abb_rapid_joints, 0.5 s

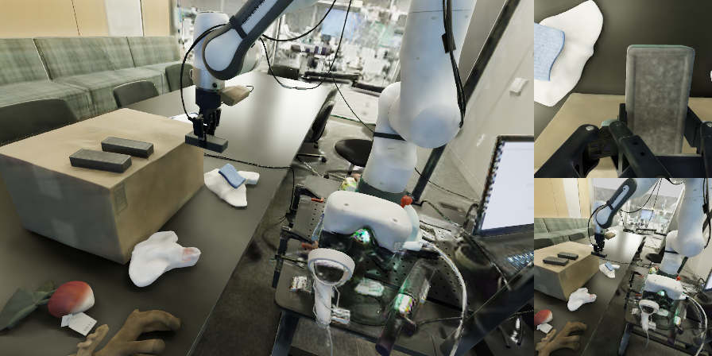R joints 13 9 -14 -132 3 142 -5, 529 -15 291, 1 0 -100, -2 100 0, 52. Camera 175 671 644, 17 -84 -52, -95 -29 14
MoveAbsJ [12.7,8.8,-14.3,-132.0,2.7,142.4,-4.8], vmax, fine, tool0;
g_MoveTo 51.9;

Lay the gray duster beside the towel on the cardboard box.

MoveAbsJ [12.9,15.7,-12.9,-114.3,4.1,130.8,-10.2], vmax, fine, tool0;
g_MoveTo 12.4;
